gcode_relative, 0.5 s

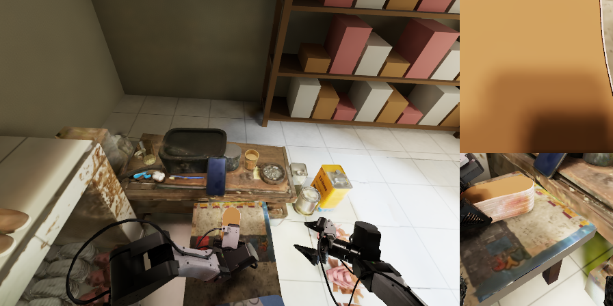R 257 -198 411, 46 81 -36, 87 -50 -1, 93. L 263 49 294, 73 -2 -68, -3 -100 0, 65. Camera -65 56 1132, 69 2 -72, 7 -100 4

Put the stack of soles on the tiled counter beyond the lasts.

T1 G91 G1 X0.0 Y0.0 Z0.0 A0.0 B0.0 C0.0 S94.0
T2 G91 G1 X-1.4 Y0.5 Z19.7 A0.0 B0.3 C-0.1 S59.9
